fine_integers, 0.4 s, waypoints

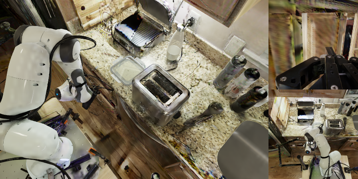R 379 248 -206, 65 -2 -76, -76 2 -65, 0. Camera 196 -345 872, 32 35 -88, 73 -68 0
37885,24789,-20620,-17830,18422,-6841,18

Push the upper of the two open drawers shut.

41581,24362,-23220,-17446,17750,-7480,0
